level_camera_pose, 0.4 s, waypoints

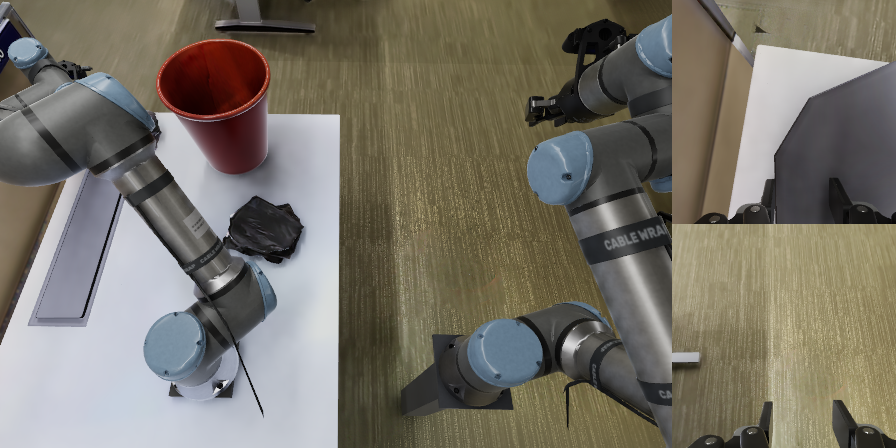R 391 566 530, 2 88 47, 100 -1 -4, 44. L -719 935 838, -7 98 17, 99 5 16, 41. Camera 1763, 1 88 48, 100 -1 0
R598642382502588547600499496044 L320734460493598517599505516041

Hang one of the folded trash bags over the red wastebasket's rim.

R598642383502588547600499496045 L318736459493598517599505515041
